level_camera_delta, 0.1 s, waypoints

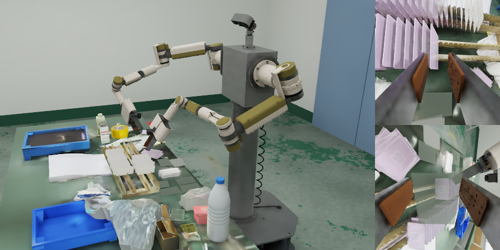R -271 722 1904, 49 61 -62, 23 -78 -58, 62. L -208 760 1755, -56 83 -1, -34 -22 91, 25. Camera 880, 0 34 94, 100 0 0

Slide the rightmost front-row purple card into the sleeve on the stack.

R500500500500500500489 L503512502501500500499
